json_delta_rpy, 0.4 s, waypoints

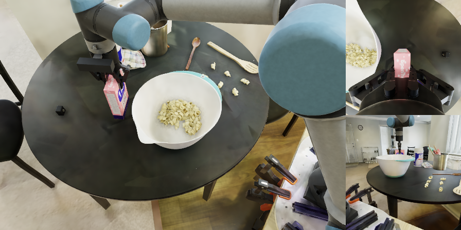R 735 139 180, 0 0 -100, 87 50 -1, 29. Camera 273 446 732, 34 -47 -82, -81 -58 0

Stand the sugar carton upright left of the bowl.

{"arm": {"position": {"x": -73.3, "y": 85.9, "z": 11.7}, "rotation": {"roll": 0.0, "pitch": 0.0, "yaw": 0.1}, "grip": 0.01}}
